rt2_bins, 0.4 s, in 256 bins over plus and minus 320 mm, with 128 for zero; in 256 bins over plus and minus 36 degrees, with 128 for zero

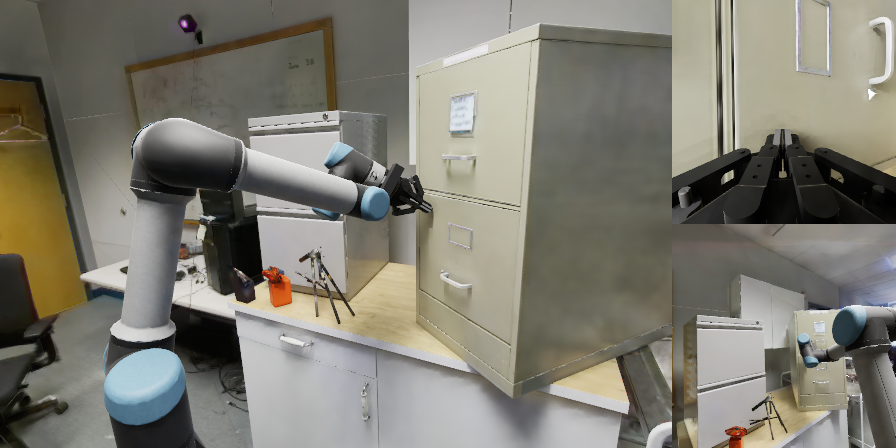R 689 -239 398, 54 -64 -54, -45 32 -83, 1. Camera -245 -558 594, 81 54 -23, 54 -84 -5

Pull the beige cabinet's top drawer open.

0 112 135 144 132 139 125 131
